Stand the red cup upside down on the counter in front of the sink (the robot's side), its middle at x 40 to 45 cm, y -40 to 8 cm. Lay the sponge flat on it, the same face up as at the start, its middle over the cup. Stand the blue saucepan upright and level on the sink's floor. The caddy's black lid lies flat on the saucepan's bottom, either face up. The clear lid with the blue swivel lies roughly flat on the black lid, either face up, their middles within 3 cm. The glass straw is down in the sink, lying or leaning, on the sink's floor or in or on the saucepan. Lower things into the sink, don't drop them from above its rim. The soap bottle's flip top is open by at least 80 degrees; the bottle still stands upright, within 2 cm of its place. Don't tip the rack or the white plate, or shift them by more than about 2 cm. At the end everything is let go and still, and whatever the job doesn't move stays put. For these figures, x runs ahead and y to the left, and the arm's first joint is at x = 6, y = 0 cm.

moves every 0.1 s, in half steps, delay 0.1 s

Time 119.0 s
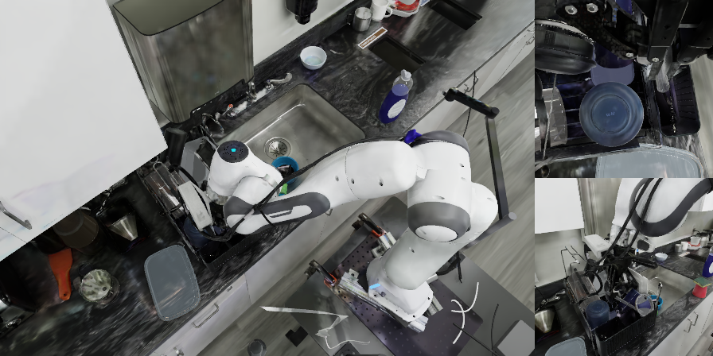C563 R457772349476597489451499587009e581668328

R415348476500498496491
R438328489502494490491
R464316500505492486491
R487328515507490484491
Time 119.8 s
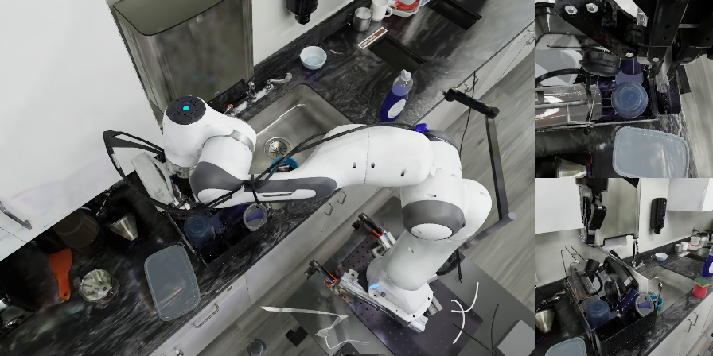C563 R449726351484599497446494584009e577669330

R531480564503488488491
R522494543500490490491
R517500525498492492491
R513498511498492494491
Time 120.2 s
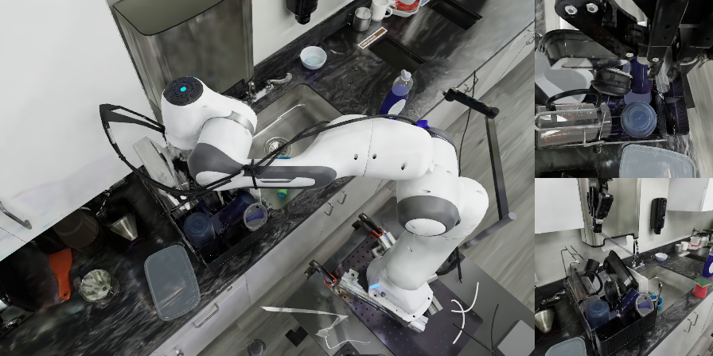C563 R451724358487599499445494583009e576670332

R512498507496494496491
R512496507498494496492
R512496507498494496491
R510496506498494496491
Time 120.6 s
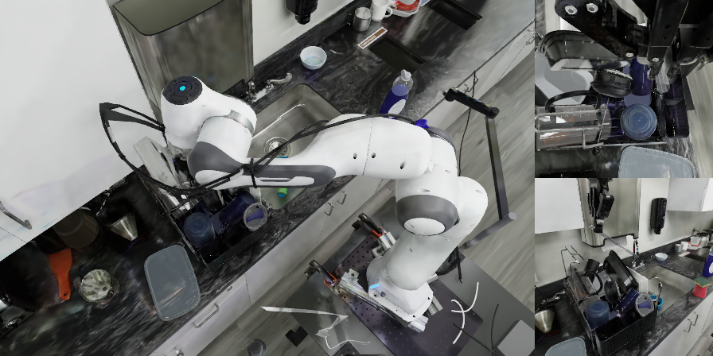C563 R452724358488599498443495582009e576670332

R506496504
hold
hold
hold
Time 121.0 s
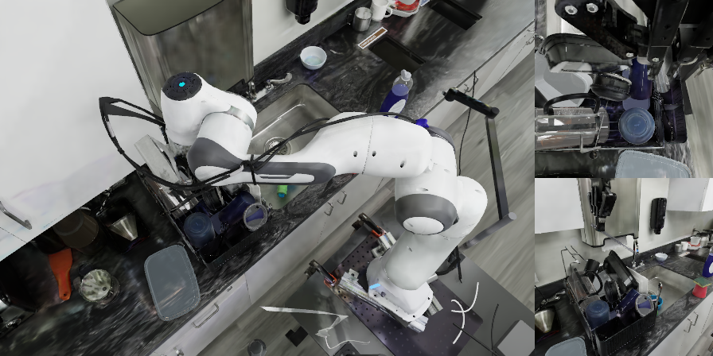C563 R453724359490599498442496581009e576670333

hold
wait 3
R508500508
R513500519500498498492
R534506550504496496491
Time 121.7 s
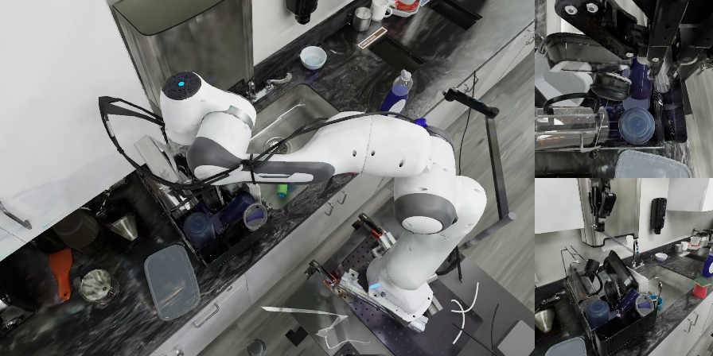C563 R453724360490599497442496581009e576670333

R552512577506494492492
R575526608510492491492
R592538627515492489492
R605556637517490489492
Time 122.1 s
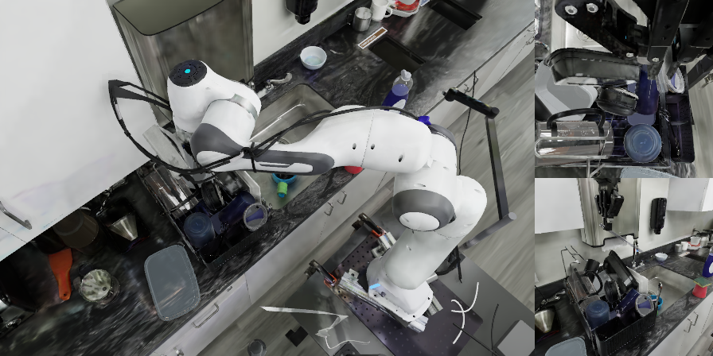C563 R460726373494600499438497579009e577670334

R611568638517490487492
R607580635519488489491
R602590631518488491491
R594602625520488491492
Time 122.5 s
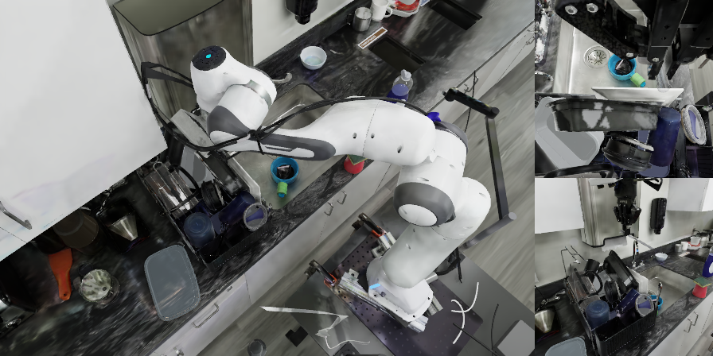C563 R474737394501600504434498575009e580670336

R592610619520486491491
R589618613518486491491
R583622608518486491491
R577628606518486491491
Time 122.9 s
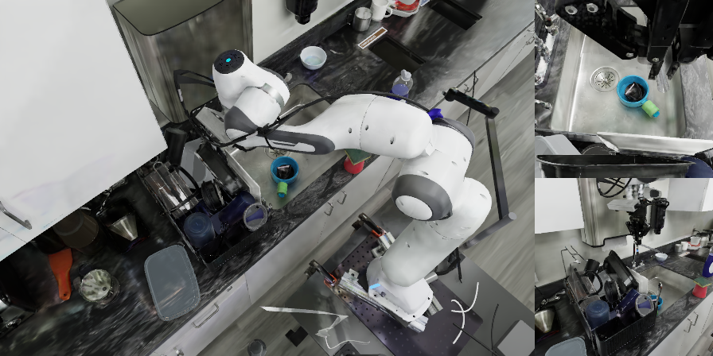C563 R487753413507599511430497572009e581670339

R571636606518486491491
R565642601516484491491
R561646599516484491491
R557650597516484491491
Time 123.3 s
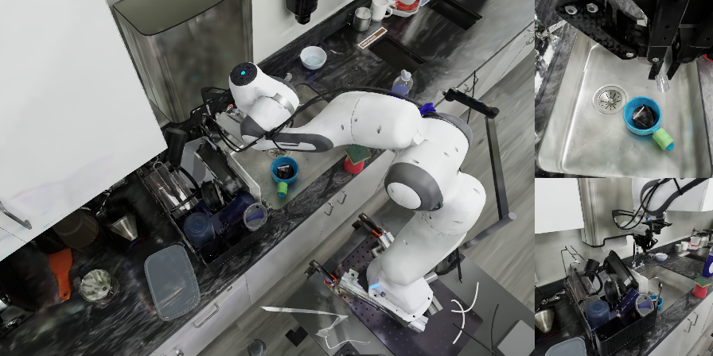C563 R497773429512597519426496567009e579672346

R553652595514484491491
R550654591514484491491
R546658588514486491492
R542660588514486491491
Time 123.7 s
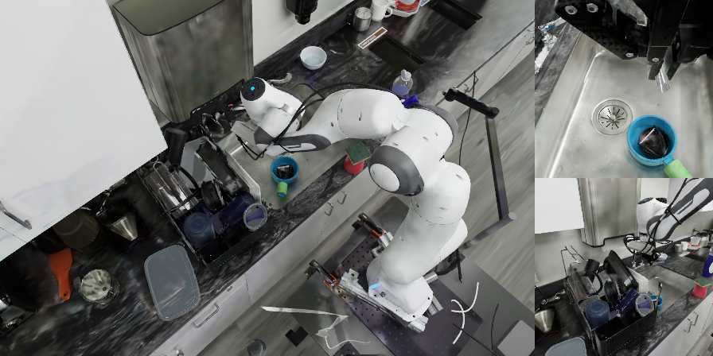C563 R506795444517595526421498562009e574678356

R540662586514488493491
R536662588514488493492
R532662592516488493492
R527662593516486493492e452604590
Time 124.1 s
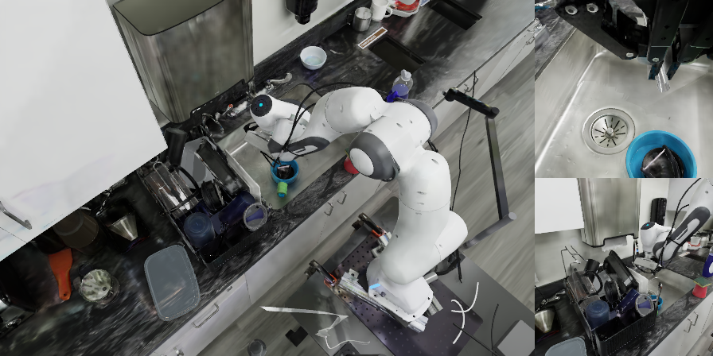C563 R516819456522592532418499557009e568688369

R523662593516486493492e450616586
R521664593514486493492
R521664593514486495492
R516650585514486495492
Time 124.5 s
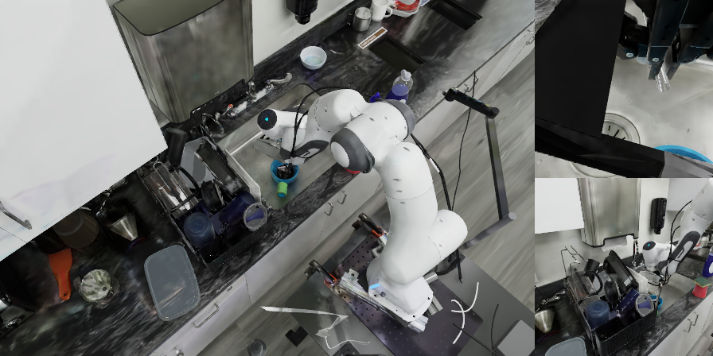C563 R523842469526588539415502552009e562704380

R508638575514486495491
R495618554512488499492
R484602537510492500492
R479586523506494504492
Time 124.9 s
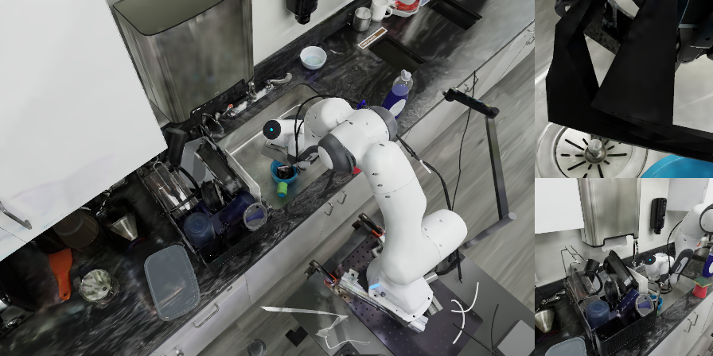C563 R528861478528585544413503550009e558720388

R477578515506494504492
R480562509504494504492
R482550505504494504492
R482532503504494506492
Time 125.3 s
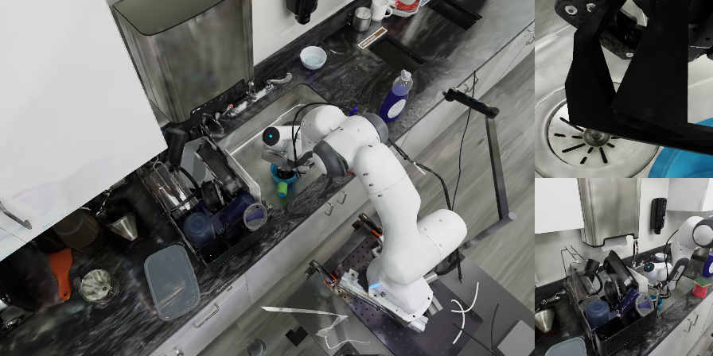C563 R528871480528585544413503549009e556730390

R482518501504496506492
R482508499504496506492
R484502495504496504492
R484502493502496504492
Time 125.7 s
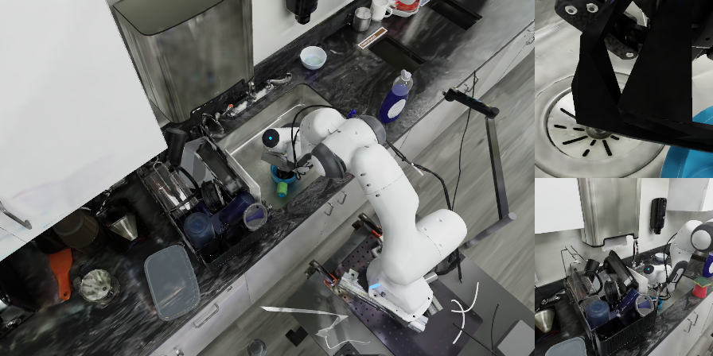C563 R527873481528585545413502549009e555733390

R486502491502496504492
R490504492
R496504494
R500502494
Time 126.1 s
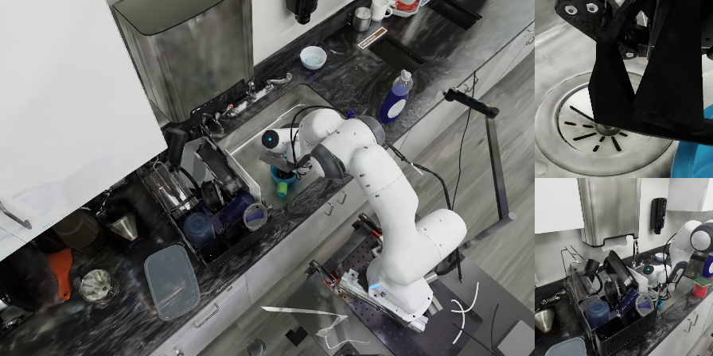C563 R525873481526585546412500548009e555733390

R502500494
R502498496
R502498496
R502496496
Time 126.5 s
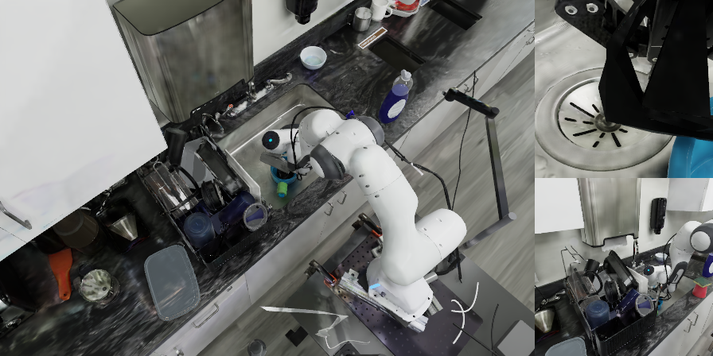C563 R525874480525585546412500548009e555733390

R502496496
R502496498
R502496498
R500494500
R500494500
R500494498
R500496498
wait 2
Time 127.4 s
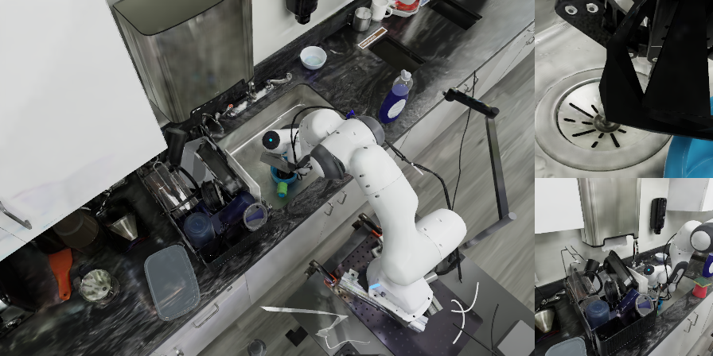C563 R525873480525585546412500548009e555733390

hold
hold
hold
R500500500500500500522
R500500500500500500522
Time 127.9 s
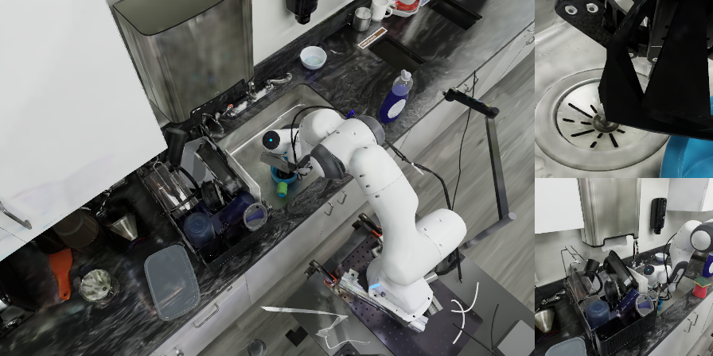C563 R525873480525585546412500548009e555733390

R500500500500500500521
R500500500500500500512
R500490500
R500480500
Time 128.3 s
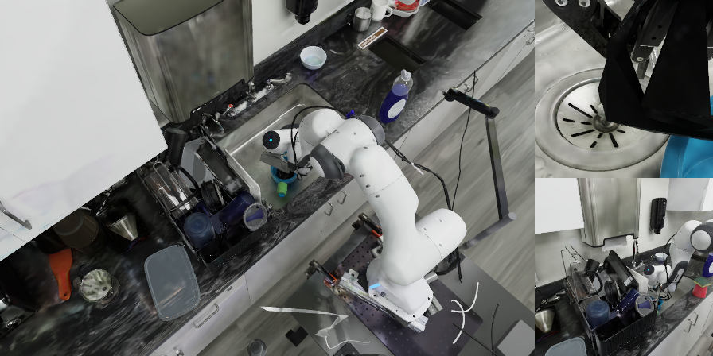C563 R525873480525585546412500548031e555732389

R500448500
R500420498
R499384480498494498500
R498358460494488498500
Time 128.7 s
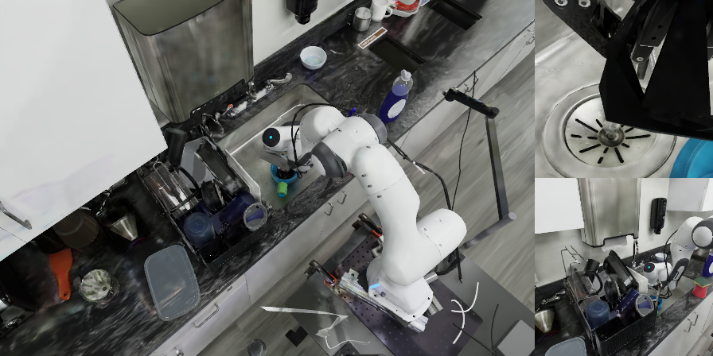C563 R524865481524585547412499548031e556725388

R494344422490476496510
R491336391486466493510
R493334367484460491515
R493336355482456491507
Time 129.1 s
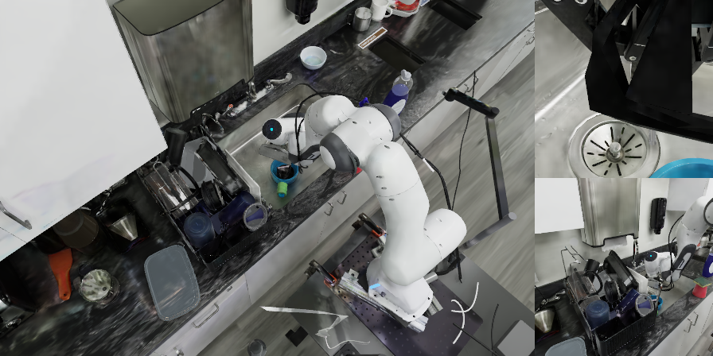C563 R521844472519586547407501536042e561706380

R495336354482456491513
R497336356482456491507
R499336360482456493513
R503336364482458491507
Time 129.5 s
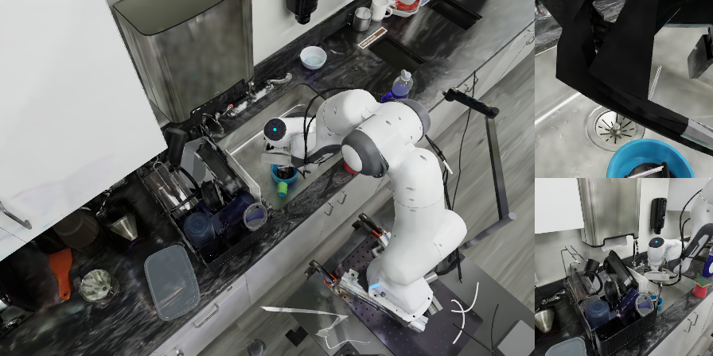C563 R515821451510589544401505513056e570685365

R505338366484458491513
R505342368485458489507
R499350368487458489513
R495356368486458491507
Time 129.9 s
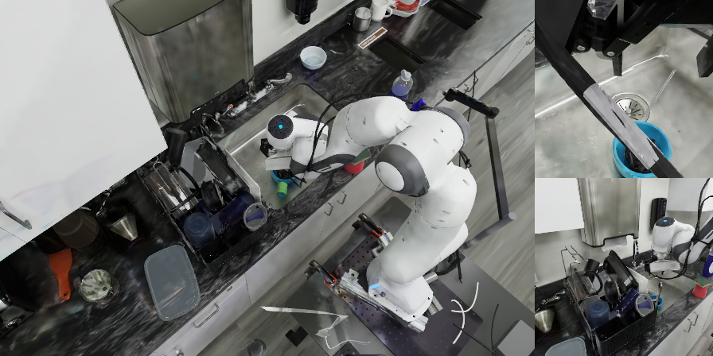C563 R512799431504592538401508491071e582672347

R489364367486458491513
R483370367486458491507
R471380360486456493510
R461390356484456493505
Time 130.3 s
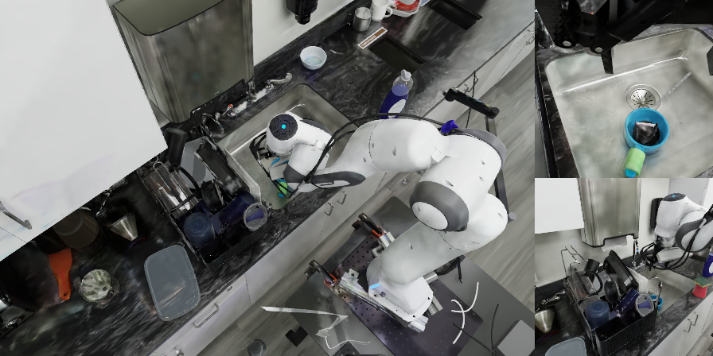C563 R509782412500594533405510470085e592667328

R451404351484456495500
R445414349484456495500
R436430345482454495500
R428444340482454495500
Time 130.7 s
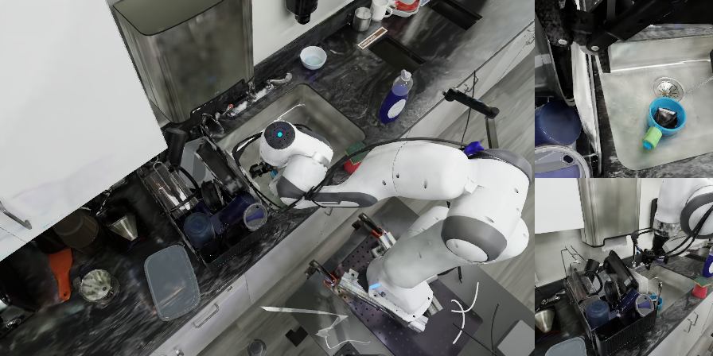C563 R502770389496596527414511450089e601666316

R423458352482458497500
R423470364484462497500
R435476399486472497500
R446480427488480497500
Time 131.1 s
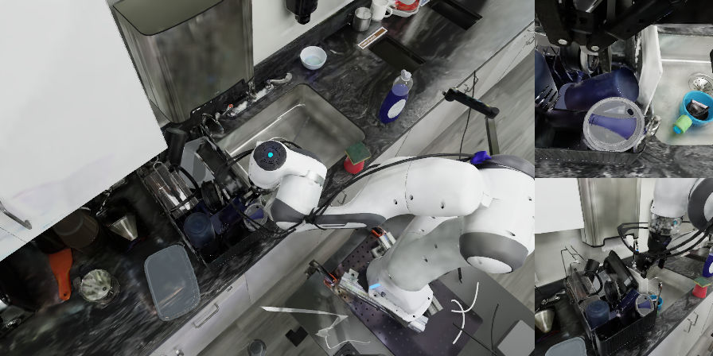C563 R494767368493597521425509434089e605667313

R460482460488488497500
R467484480490492498500
R470486491490494500500
R472486493490496500500
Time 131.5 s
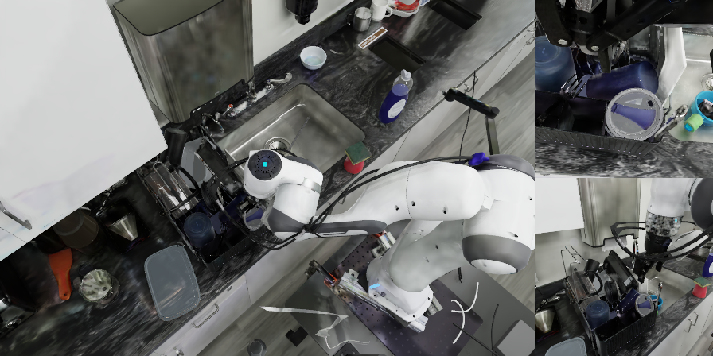C563 R492767364493598520428509431089e604667313

R472486493490496500500
R472484493492496500500
R474484495494498500500
R478488499
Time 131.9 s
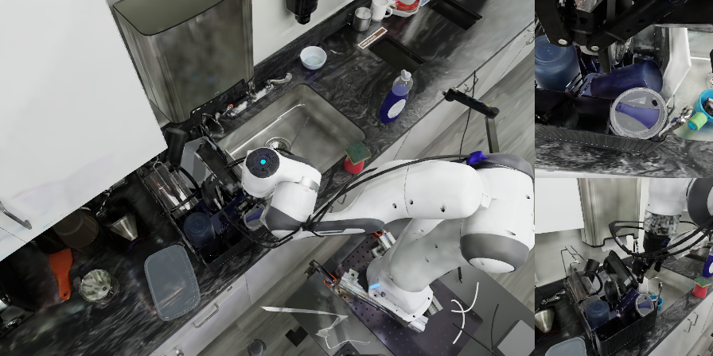C563 R490766363493598517429508430089e603666314

R486492499
R494496502
R500500502
R504500500
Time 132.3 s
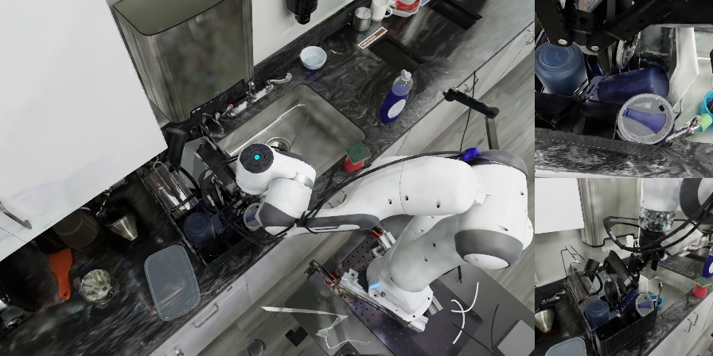C563 R488765363493599516429507430089e601666316

R506500500
R506500500
R506500502
R506500502
R506500502
R506500500
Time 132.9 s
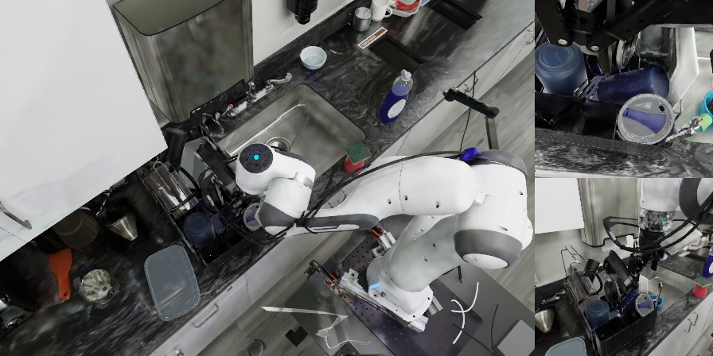C563 R488765363494599516429507430089e601666315

R506500500
R506500498
R504498500
hold
hold
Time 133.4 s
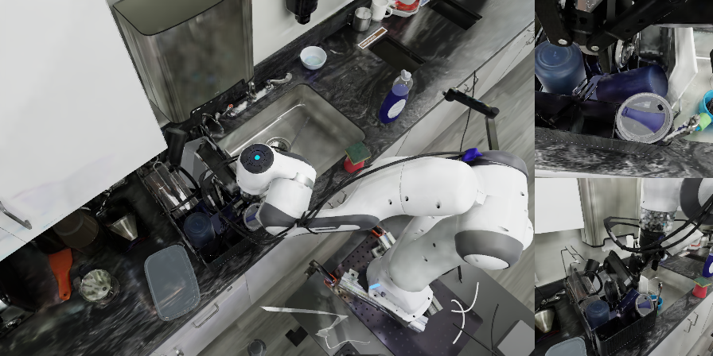C563 R488765363494598516429507430089e602666315

hold
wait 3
R498512502
R496520504
R491550512498498502500
